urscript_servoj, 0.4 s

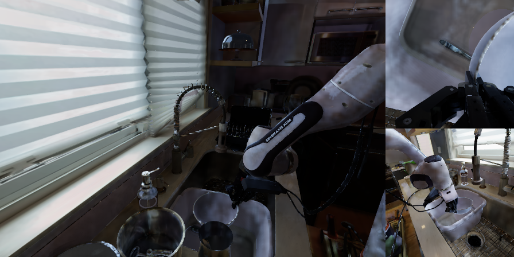R joints -18 -8 5 -158 29 159 15, 421 -92 -18, 20 11 -97, 79 57 23, 5. Camera 311 525 529, 42 -84 -34, -89 -45 1
servoj([-0.3203, -0.1402, 0.0946, -2.7491, 0.4998, 2.7668, 0.2576])
rq_move(241)

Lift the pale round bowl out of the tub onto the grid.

servoj([-0.4648, -0.3933, 0.0442, -2.7816, 0.4468, 2.6194, 0.3397])
rq_move(255)
